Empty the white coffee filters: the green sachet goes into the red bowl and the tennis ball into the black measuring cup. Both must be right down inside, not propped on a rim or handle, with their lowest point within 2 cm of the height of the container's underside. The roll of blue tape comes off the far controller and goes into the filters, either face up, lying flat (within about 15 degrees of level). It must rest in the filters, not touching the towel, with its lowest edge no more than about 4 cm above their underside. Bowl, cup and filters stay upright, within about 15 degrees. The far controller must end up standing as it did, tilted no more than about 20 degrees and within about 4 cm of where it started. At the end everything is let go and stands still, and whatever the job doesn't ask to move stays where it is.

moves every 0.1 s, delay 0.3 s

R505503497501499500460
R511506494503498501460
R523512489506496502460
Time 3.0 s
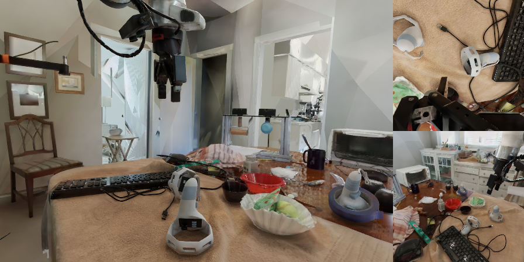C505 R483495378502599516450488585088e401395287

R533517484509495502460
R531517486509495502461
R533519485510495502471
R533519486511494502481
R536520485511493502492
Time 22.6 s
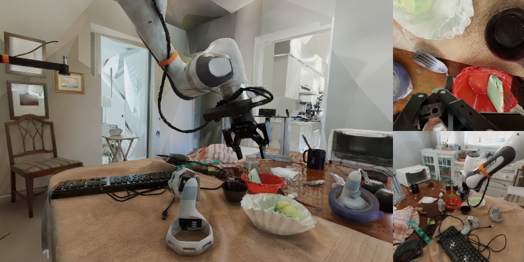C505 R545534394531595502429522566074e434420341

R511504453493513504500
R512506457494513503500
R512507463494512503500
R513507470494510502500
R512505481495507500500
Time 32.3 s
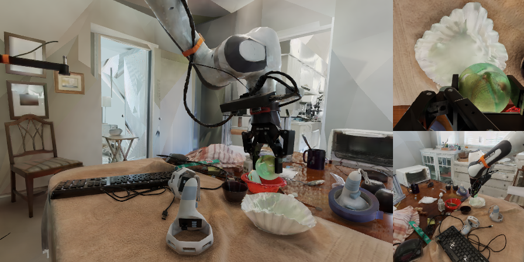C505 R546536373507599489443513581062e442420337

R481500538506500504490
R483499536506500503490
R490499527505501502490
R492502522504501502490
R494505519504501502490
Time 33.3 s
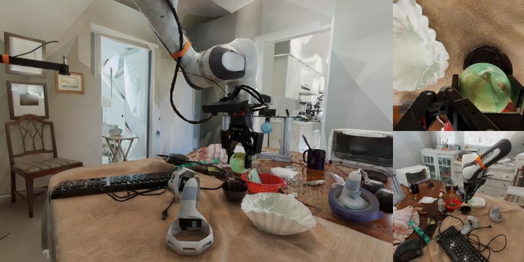C505 R533539391501600496439504579062e440421339

R501506516504501500490
R501505515504501500490
R503503513504501500490
R505502511503501499490
R506501509503501499490
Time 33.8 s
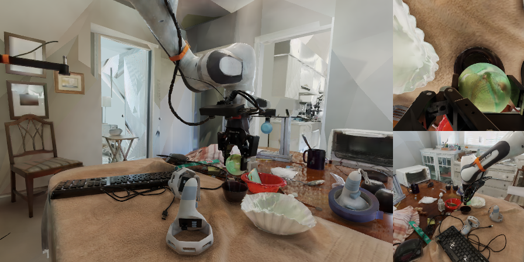C505 R531541394500600497439502579062e440422340

R506501509503501499490
R506500509503501499490
R506500508503501499490
R505501507503501499490
R505501505
R503501503
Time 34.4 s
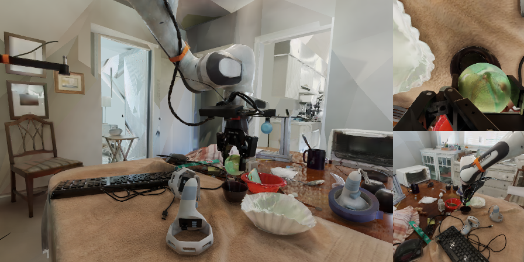C505 R531541396499600498439501579062e440422340

R502501501
R500500501
hold
hold
hold
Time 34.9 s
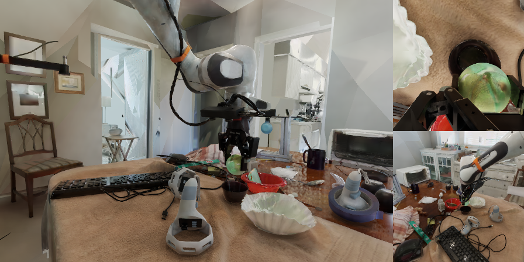C505 R532542397500600500440500580062e441423340

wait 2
R500510499
R501518498
R501520498
R501522497
R501520498
R501517499
R500513499
R500511499
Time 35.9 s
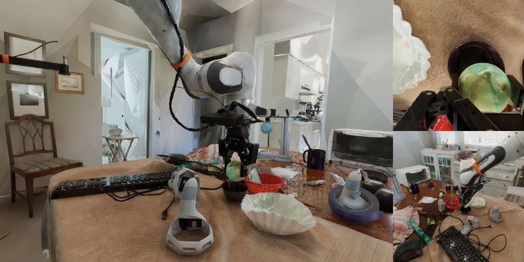C505 R532547397500600500440500580062e442425342

R500510499
R499510499
R499508498
R499507498
R499506498
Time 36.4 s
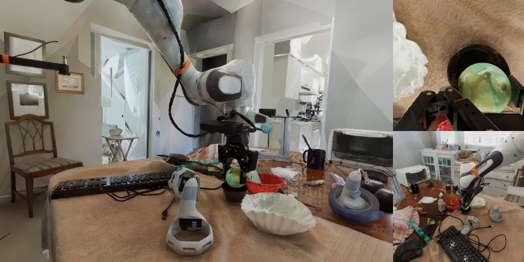C505 R532552397500600500441501581062e443427343

R499505498
R499503498
R499502498
R499502498
R499501498501498501514
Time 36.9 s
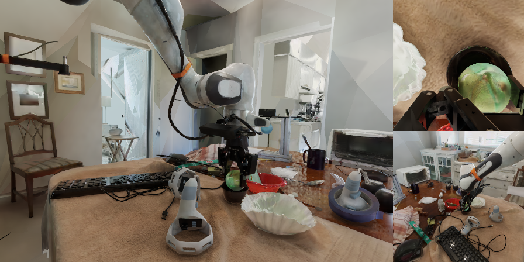C505 R532554397500600499441501581062e444428343

R499501498500499501513
R499501498500499500512
R498501499500499500506
R498501499
R498501499
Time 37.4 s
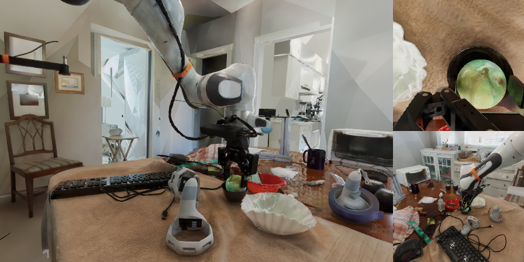C505 R532554396500600500440500580071e444428343

R498500499
hold
hold
hold
hold
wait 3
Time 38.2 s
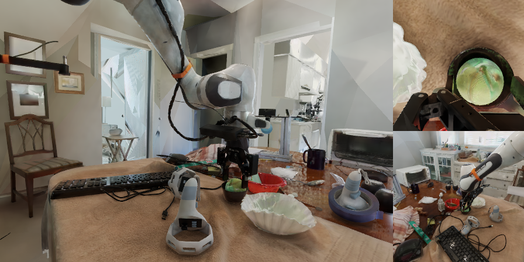C505 R532555396500600500439500579074e444428343

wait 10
R502489498500503500500
R503477497500505500500
R508462493502512499500
R511452489502518499500
R512457486503523500460
R512467484503526501460
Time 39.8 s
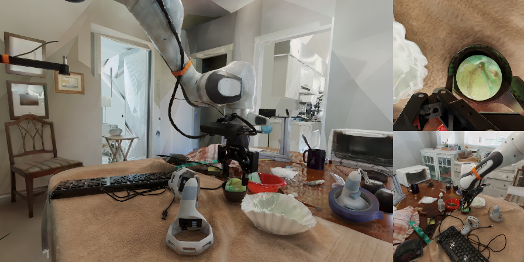C505 R533550396502600502442500582074e443426342

R513481485504528501464
R514491486504529501474
R516499488504529501484
R519501489504529500494
R522503490504528498500
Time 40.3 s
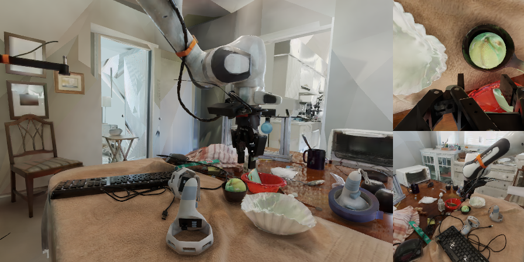C505 R540538392505600506466496594045e442421337

R525504490504528498500
R526506491504529498500
R528507491504529498500
R529508491504529498500
R529509491504529497500
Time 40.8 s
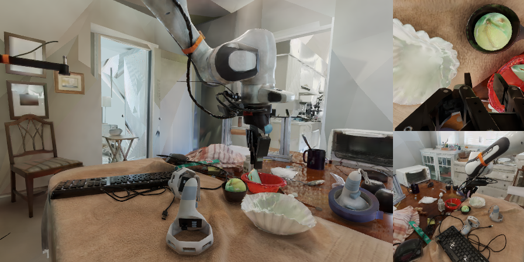C505 R546536387509599511504489599033e442421337

R530508492504528497500
R530508492504528498500
R530508493504528498500
R531507493504528498500
R532507495504528497500
